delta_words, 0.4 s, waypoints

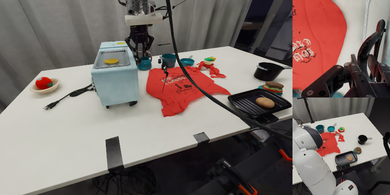R -36 205 589, 0 100 0, -98 -1 -21, 26. Camera 404, -2 62 78, 100 3 0

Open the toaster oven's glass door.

R left 2 down 5 away 3 cw 1 tipright 1 open 1
